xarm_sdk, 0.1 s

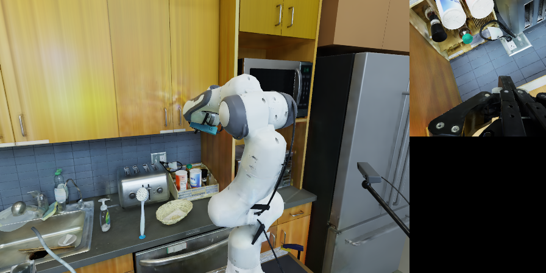R 584 -70 642, 73 0 -69, 33 88 35, 2. Camera -545 410 899, 88 -42 -23, -43 -90 0
arm.set_servo_cartesian([584.1, -69.6, 641.7, 153.2, 39.6, 141.3])
arm.set_gripper_position(15)

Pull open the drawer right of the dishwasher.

arm.set_servo_cartesian([558.5, -87.7, 612.2, 150.9, 32.7, 136.6])
arm.set_gripper_position(14)
